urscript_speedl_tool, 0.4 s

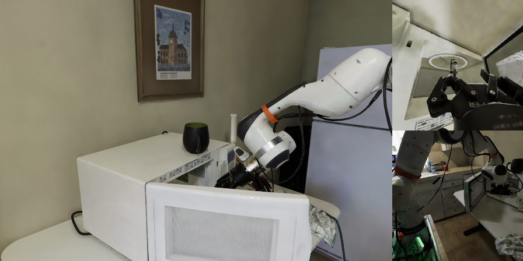R 56 433 805, -76 66 1, -3 -2 -100, 76. Camera 602, 0 22 98, 100 -1 0

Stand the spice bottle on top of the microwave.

speedl(in_tool([-0.017, -0.014, 0.085, 0.17, -0.25, 0.13]), a=5)
rq_move(35)
